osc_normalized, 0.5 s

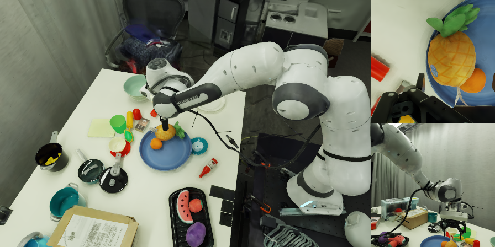R 656 -123 123, 0 0 -100, -45 89 -1, 88. Camera 403 452 975, 15 -57 -81, -97 -25 0

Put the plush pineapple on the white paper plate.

[-0.014, 0.021, -0.306, -0.153, -0.071, 0.000, -1.00]
